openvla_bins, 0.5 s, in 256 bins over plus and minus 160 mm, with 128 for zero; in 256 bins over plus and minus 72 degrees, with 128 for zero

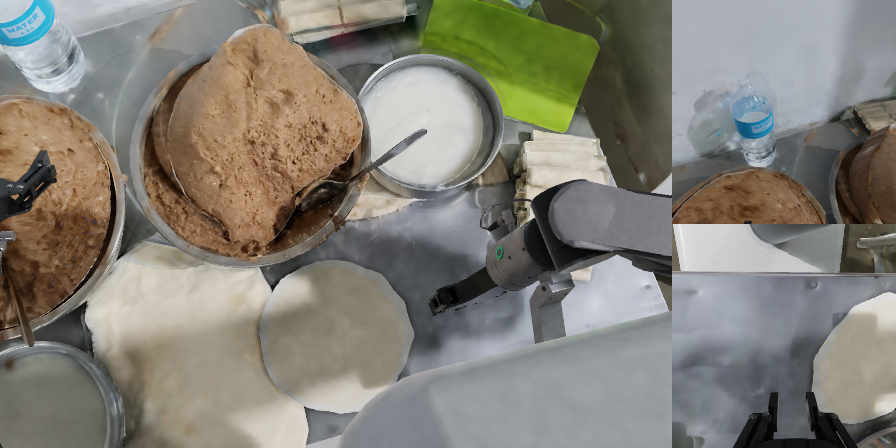R 142 101 910, -33 36 87, -91 14 -40, 25. L -336 -59 733, -1 -60 80, 100 -2 0, 70. Camera 951, 0 -29 -96

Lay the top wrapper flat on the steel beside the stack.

112 126 118 128 128 127 110 128 128 128 128 128 128 255
